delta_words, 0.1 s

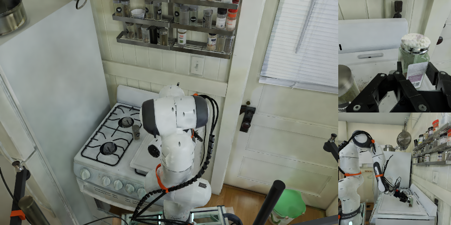R 98 1094 1052, 49 37 79, 86 -3 -52, 43. Camera 1236, 0 68 73, 100 0 0

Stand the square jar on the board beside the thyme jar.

R left 5 down 6 away 1 tipaway 2 ccw 1 tipleft 1 close 40
